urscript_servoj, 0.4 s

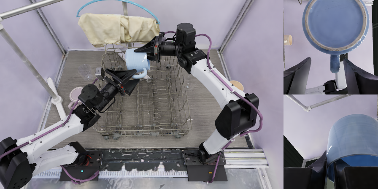R joints 22 97 90 -4 -56 97, 348 11 398, 19 98 -10, -29 -4 -96, 9. L joints -41 62 35 34 0 -95, 272 30 335, 76 -64 11, -3 14 99, 66. Camera -112 -6 856, 50 1 -87, -1 -100 -1
servoj([0.3813, 1.6855, 1.5634, -0.0632, -0.9806, 1.6942]) # right
rq_move(229) # right
servoj([-0.7131, 1.0869, 0.6138, 0.5918, -0.0046, -1.6635]) # left
rq_move(66) # left

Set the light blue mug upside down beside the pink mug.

servoj([0.3803, 1.6896, 1.5682, -0.0611, -0.9804, 1.6927]) # right
rq_move(255) # right
servoj([-0.7284, 1.1605, 0.7056, 0.5874, -0.0080, -1.6904]) # left
rq_move(64) # left
